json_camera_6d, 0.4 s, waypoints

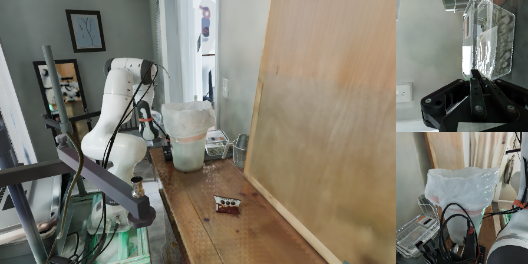R 2 8 1419, 100 8 2, -8 92 37, 1. Camera 635, 0 -93 -37
{"arm": {"position": [0.002, 0.008, 1.419], "rotation": [-0.007, 0.372, -0.928, -0.081, 0.925, 0.372], "gripper": 0.001}}

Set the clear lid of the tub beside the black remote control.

{"arm": {"position": [-0.113, 0.002, 1.439], "rotation": [0.300, 0.357, -0.885, -0.080, 0.934, 0.349], "gripper": 0.000}}
